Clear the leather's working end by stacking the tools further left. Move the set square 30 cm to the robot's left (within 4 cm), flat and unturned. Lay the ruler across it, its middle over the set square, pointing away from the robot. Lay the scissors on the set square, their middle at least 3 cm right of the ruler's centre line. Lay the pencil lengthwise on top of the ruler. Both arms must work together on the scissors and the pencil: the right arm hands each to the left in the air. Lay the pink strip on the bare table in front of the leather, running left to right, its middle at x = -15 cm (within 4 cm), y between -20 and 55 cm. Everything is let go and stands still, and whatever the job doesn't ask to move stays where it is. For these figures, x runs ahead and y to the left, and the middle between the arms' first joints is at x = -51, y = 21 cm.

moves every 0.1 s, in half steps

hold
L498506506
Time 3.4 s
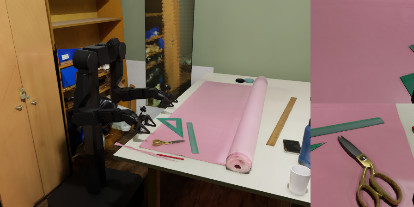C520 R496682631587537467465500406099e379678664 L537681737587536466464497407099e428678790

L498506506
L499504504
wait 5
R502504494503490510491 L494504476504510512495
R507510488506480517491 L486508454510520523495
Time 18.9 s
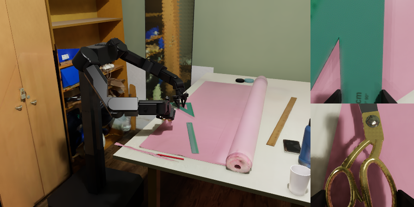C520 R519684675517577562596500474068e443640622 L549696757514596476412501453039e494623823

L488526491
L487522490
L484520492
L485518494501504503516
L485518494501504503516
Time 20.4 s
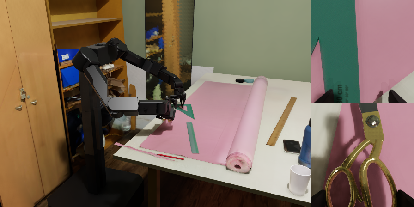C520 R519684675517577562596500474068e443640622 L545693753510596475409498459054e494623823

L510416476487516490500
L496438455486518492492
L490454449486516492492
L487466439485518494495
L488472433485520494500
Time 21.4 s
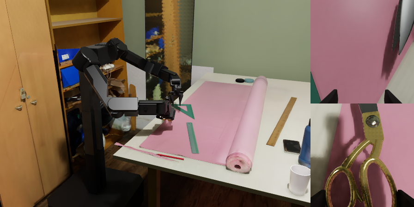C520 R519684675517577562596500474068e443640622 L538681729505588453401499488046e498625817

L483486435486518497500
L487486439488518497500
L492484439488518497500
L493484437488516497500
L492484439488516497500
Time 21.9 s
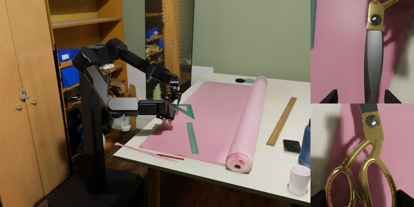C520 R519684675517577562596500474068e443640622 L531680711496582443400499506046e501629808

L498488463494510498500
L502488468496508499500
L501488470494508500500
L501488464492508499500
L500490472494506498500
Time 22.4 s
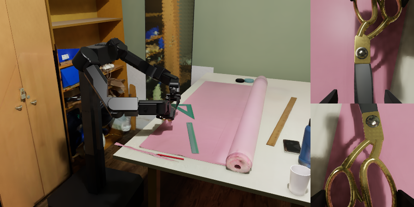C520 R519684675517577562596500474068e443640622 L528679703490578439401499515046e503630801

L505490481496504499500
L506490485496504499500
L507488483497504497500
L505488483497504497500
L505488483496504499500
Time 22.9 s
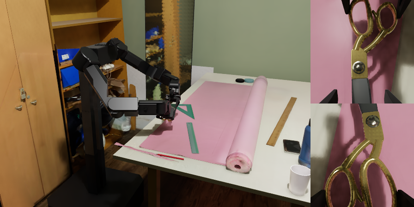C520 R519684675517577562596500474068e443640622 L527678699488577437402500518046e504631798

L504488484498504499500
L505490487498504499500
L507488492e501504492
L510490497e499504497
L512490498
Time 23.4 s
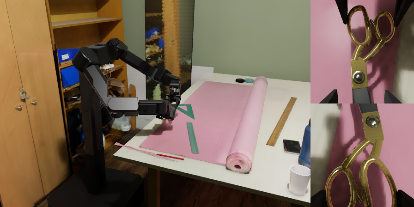C520 R519684675517577562596500474068e443640622 L527677697486576437402500522046e504631796

L508494501
L508496501
L506494500
L506496502
L502496501
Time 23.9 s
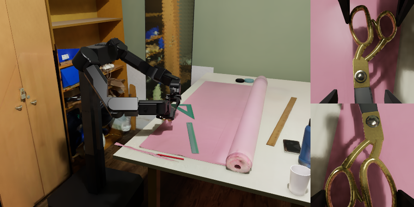C520 R519684675517577562596500474068e443640622 L527677697486576436402500521046e504631796

hold
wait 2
L499510491501496498500
L496518483501492498500
L487518478
L478522479499500502500
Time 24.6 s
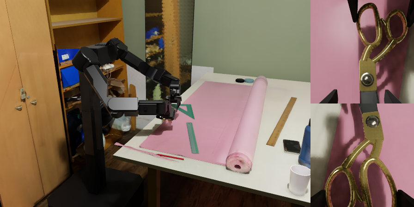C520 R519684675517577562596500474068e443640622 L529679695490577437401502517046e504633795

L486520486
L488520491499498502500
L488520491
L487520490
L488520491
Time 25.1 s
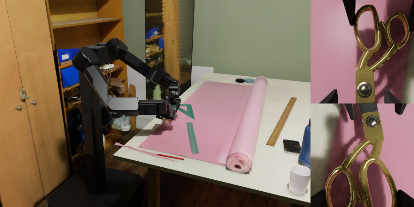C520 R519684675517577562596500474068e443640622 L528682693491576436401502516046e503635793

L493520495
L494518500
L492512499
L491508496
L491508496
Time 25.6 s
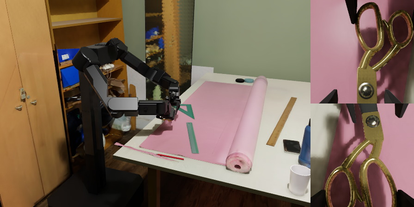C520 R519684675517577562596500474068e443640622 L528683693492576436401502515046e503635793

L493508497
L496506499
L497504501
hold
hold
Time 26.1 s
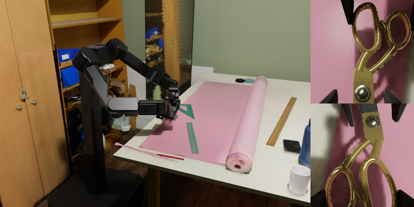C520 R519684675517577562596500474068e443640622 L527684692491576436401501515046e503635793

hold
hold
L500500500500500500460
L500500500500500500460
L500500500500500500469
L502500501500500500481
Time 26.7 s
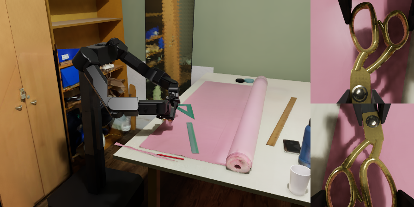C520 R519684675517577561596500473068e443640622 L527684692491576436401501516021e503635793

L502500501500500500481
L502500501500500500481
R500500500500498500522
R500500500500500500522
R500502500499500502520
L503494499
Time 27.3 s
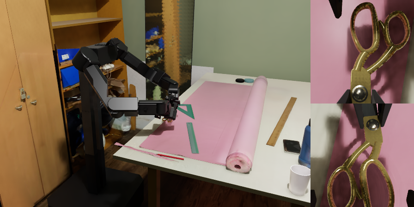C520 R518684675517576562597500474088e443640622 L526685693490577437401500516020e503636793

L503492497
R503502497 L503492497
L501492498
R503482486 L501494498
R502466473 L501494498
R521464457501512498500 L501494498
R533472442499526497500
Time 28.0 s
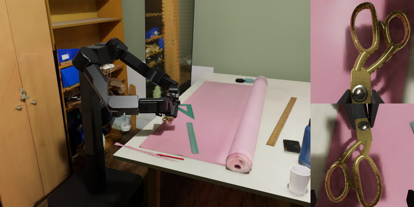C520 R521678671520577561595500469088e443637620 L527685693490577437401500515020e502636793

R541488450500534500500 L510498519500486500490
R547496456503538499500 L519500540500472500490
R550506461504540500460 L523500561500466500490
R549516463504540500460 L527508579502462501490
R545526468504538501460 L529502574499460502490
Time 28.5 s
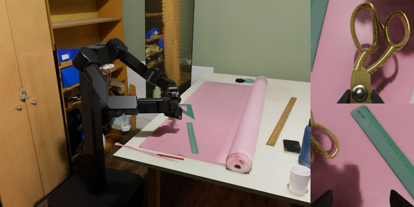C520 R533676661539576552581498442055e442637619 L532685701506577436400501492020e498638802

R546530477506536502460 L526496566497462501490
R550526483506536500469 L523498563498464499490
R549524480506538500484 L526502566500464500490
R546528477504538501500 L527506569502462501490
R545530479504538501505 L529508569502462501490
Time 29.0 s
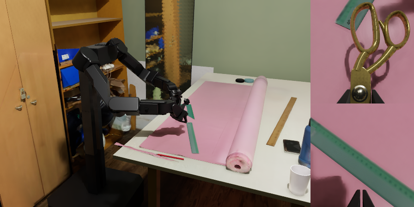C520 R547680652556574537557498418002e444640623 L540686716528576441410500457020e489642813

R546532482506538502505 L527506569501462498490e462518530
R546532482506538500505 L529508569501462498490e462520526
R545538479504538501505 L528510567500462500490
R542538480504536501500 L528510565503464499490
R527526491504522501500 L517504543503478499490
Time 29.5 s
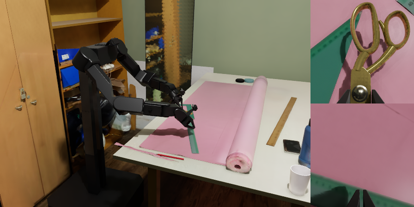C520 R559687646567573517525499403003e450642631 L547690733546576455431499428020e481647818

R517524496504514501500 L517502539503482499490
R512528492502514501500 L519504540503478499490
R509534493501514503500 L520506542503476499490
R507526503502508501500 L510508530503486499490
R505512504 L506508522502490501490
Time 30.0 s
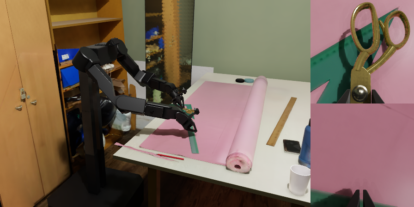C520 R562692645569572511516500401003e453642635 L551691740553576463443500418020e479648819

R502504501 L509504521501488498490
L512504520501488498490
L509504516501492498490
L507506516500492500490
L508508518502490501490
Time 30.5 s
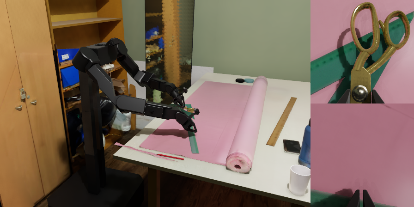C520 R562692644569572511516500401003e453642635 L553691744557576468450500413020e478648820

L509510516502490501490
R503502503 L505508509
R500502504 L501506503
R501500503 L501506503
L502504501
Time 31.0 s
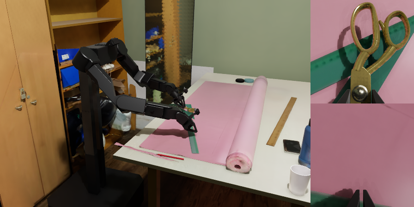C520 R562692645568572511515500401003e453641636 L554691746558576470453500412020e477649820

L502504501
L500504500
L499504502
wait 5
R502508501 L498514506500498500490
R502514501 L494528510500494500490
R500514500 L494526509
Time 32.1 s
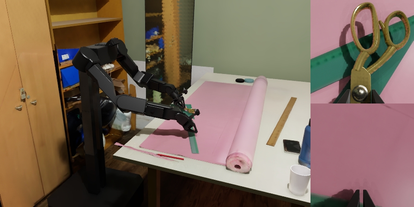C520 R563693644569572511515500401003e454641636 L553694747558576472455501411020e476650819

R499516502 L495524502
R502518501 L500518500
R501522503 L501510496
R499522502 L500508496
R496518499 L500506496
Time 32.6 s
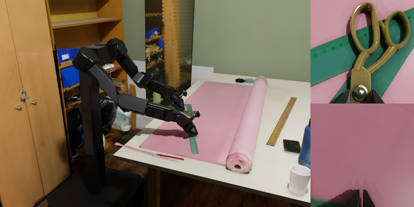C520 R563696645569571511515501401003e455641637 L553698748558576472456501410020e475651819

R496516499 L498508495
R498512499 L497508497
R499510502 L497506497
R499510504 L497504497
R499510504 L497504497
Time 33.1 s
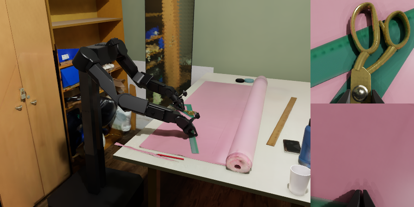C520 R563699644569571511514501401003e456640638 L553698748559576472456501410020e475651819

R499512502 L497504497
R499512502 L497504497
R497514501 L497504497
R495518502 L499504497
R495516502
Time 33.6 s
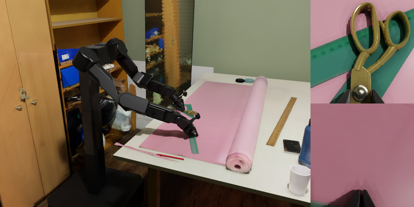C520 R564699644570571511515501401003e457639638 L553698748559576472456501410020e475651819

R492516503
R491516505
R492514503
R494512504
R494512504
R494512504
R494512504
R494512504
R494512504
R494512504
R494512504
R494512504
R494512504
R494514504 L500500500500500500523
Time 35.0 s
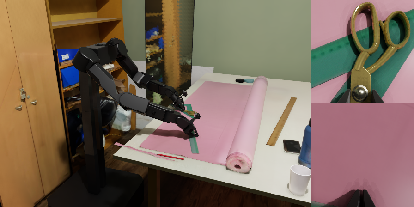C520 R564699644570571511515500401004e458639638 L553698748559576472456500410020e475651819

R494514504 L498500499500500500523
R490514505 L499500502500500500520
R485514505 L500498504
R483514506 L503496508
R478514506 L503496508
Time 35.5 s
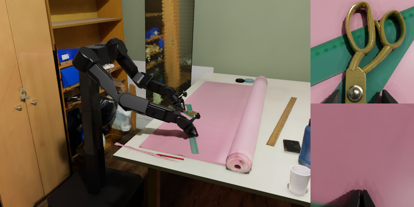C520 R564699645569571510514499401004e457639638 L553698746558576471455500411041e475651818

R475516503 L504480506
R475516503 L503464503
R477514504 L500442496498510499500
R478514500 L502422494498520495500
R475514497 L502414484498530493500
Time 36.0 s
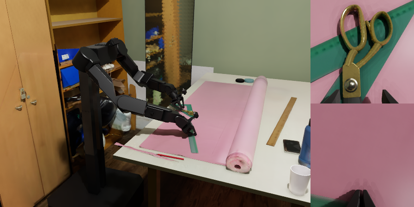C520 R562699647570571511516499401004e454643638 L551692746553578467448500415041e476648821

R475512492 L496418473497536492500
R473514492 L485436457496538494500
R476514490 L474456451498538495500
R477514489 L471472443499540497523
R475514488 L469478443499540497523
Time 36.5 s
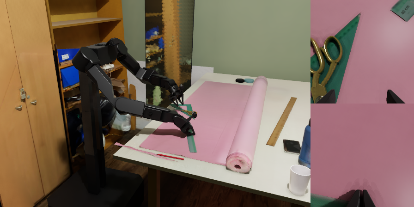C520 R560699649570571511516499401004e451646637 L545682734541576449422500437056e481642823

R475514488 L476480447498538495514
R473514487 L474484447497536497500
R473514487 L474490447498536499500
R473514487 L474488445498538499500
R473514487 L473488438496538499500e527502463
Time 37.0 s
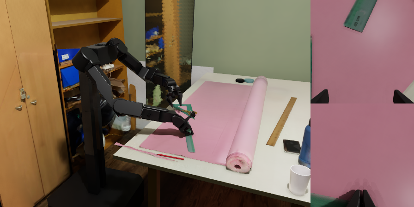C520 R558699649570571511517499401004e448648637 L538681724524576440407501464063e487639820

R474514485 L470488434496538500500e527506459
R474514485 L472490435496536500500
R474514485 L475488439498536499500
R471514486 L473486438498538499500
R471514486 L471486437496538500500
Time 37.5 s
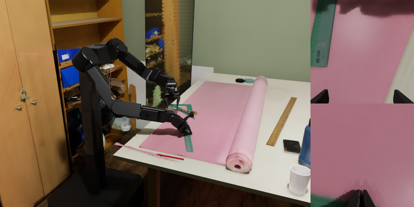C520 R555699650570571511517499401004e445650636 L528679708500575434400501501063e494638809

R471514486 L474488440496534500500
R474514485 L478490446497530501500
R476514484 L488492465497518501500
R476514484 L498492482497506501500
R474514485 L499494497
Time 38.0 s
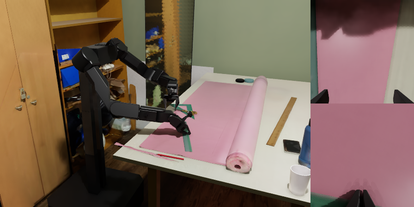C520 R553699651570571511517499401004e443651636 L524679700489575435402500518063e499637800

R474514485 L499494497
R472514485 L500492496
R472514485 L499492497
R472514485 L499492497
R472514485 L501494498
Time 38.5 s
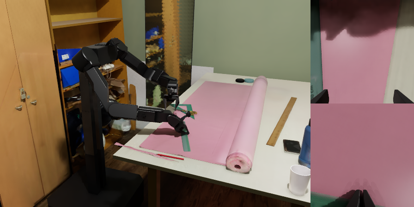C520 R551699651570571511517499401004e441653635 L524679700488575434402500518063e499637800

R472514485 L499494497
R471514486 L499496497
R471514486
R473514487
R472516485
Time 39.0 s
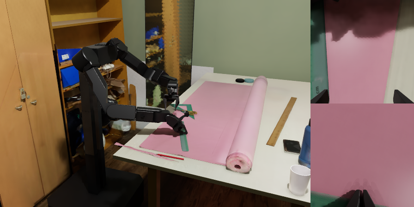C520 R549699652570570511517499401004e438655635 L525678700488574434402500518063e499637800

R471514486
R471514486
R471516486
R472516485
R472514485
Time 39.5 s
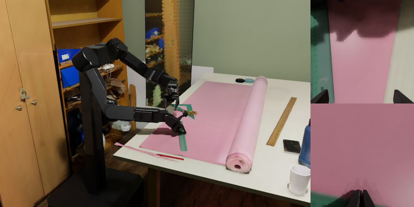C520 R546699652570570511517500401004e436656635 L525678700488574434402500518063e499637800

R469514486
R471516486
R471514486
R474516485
R478516485
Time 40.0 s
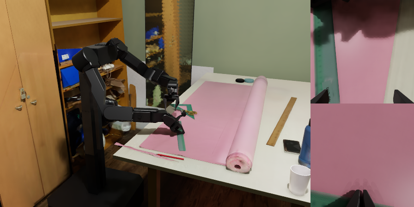C520 R544699653570570511517500401004e434657634 L525678700488574434402500518063e499637800

R481516484
R481516484
R481516484
R481514484
R483514483
R487514484
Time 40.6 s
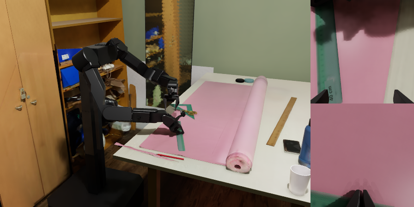C520 R543699653570570512517500401004e433658634 L524678700488574434402500518063e499637800

R490514487
R490514487
R490514487
R490514487
R490514487
R490514487
R490514487
R490514487
R490514487
R490512487
R487514489
R483514489
R480514490
R480514492
R481514495
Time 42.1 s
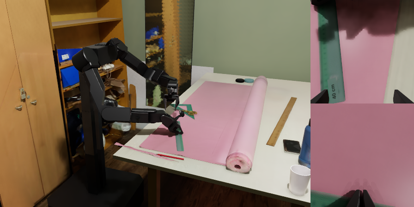C520 R542699652570570512516500401004e431658634 L524678700488574434402500518063e499637800

R480514496
R481514499
R481514499
R480514501
R480514501
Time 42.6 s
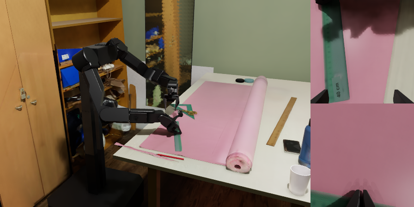C520 R539699652570570511516500401004e428659633 L524678700488574434402500518063e500637800

R481514503
R481514503
R481514505
R481516505
R481514505
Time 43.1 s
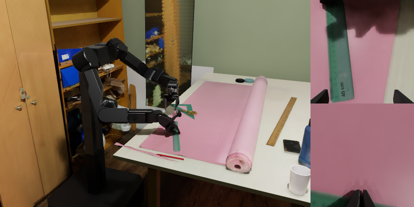C520 R537699652570570511515500401004e426660633 L524678700488574434402500518063e500637800

R481516505
R481516505
R480516507
R480516507
R480516507
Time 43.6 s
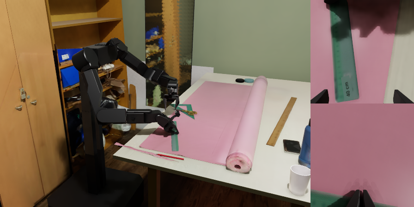C520 R535699652571570511515500401004e424661633 L524678700488574434402500518063e500637800

R480516507
R480516507
R484516509
R486516508
R489516506
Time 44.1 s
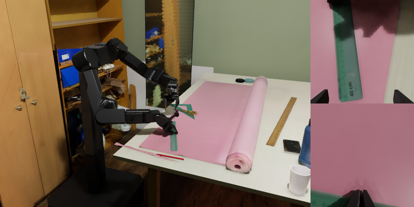C520 R533699652571570511515500401004e423661632 L524678700488574434402500518063e500637800

R489516506
R489516506
R489516506
R489516506
R489516506
R489516506
R489516506
R489516506
R489516506
R490516505
R491502505
R493488506
R498474506
R506458507
R512450507500484500540
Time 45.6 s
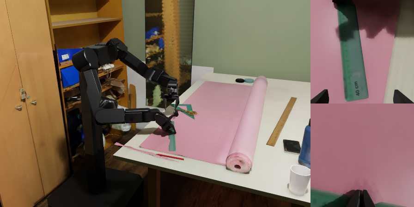C520 R531699652566574510515500401004e422662632 L524678700488574434402500518063e500637800

R514448508499468502540
R523442496496464499540
R532438491496464499535
R526450489496464500523
R522458483495464502510
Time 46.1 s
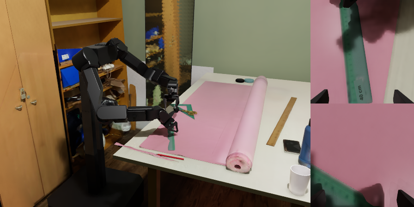C520 R529692654553578532549503413069e428652623 L524678700488574434402500518063e500637800

R516470476495466502500
R518474471493466502500
R517480474495466502500
R518480475493466502500
R518480475493466502500
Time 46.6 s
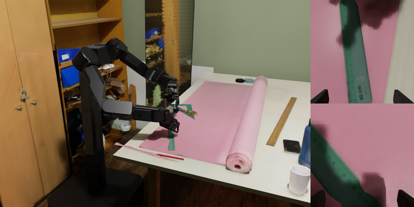C520 R527693650535582544575503434069e437640618 L524678700488574434402500518063e500637800

R517482472490466503500
R520480476493466502500
R522480483493464502500
R524478494493464502500
R525474501494468500500
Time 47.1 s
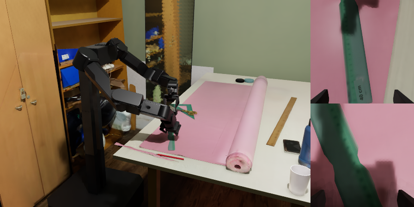C520 R524695642517586548591504460069e450625618 L524678700488574434402500518063e500637800

R523474502494478498500
R519476501494482498500
R517480500494480498500
R521476502493478497500
R528470507493482495500
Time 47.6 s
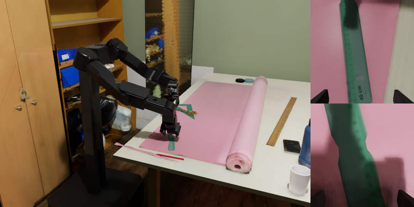C520 R523696639508588547596505473069e459616622 L524678700488574434402500518063e500637800

R528470511496488494500e532462523
R525474512498494495500e522474515
R523474511497496497500
R527470513498496495500
R528468515500496494500
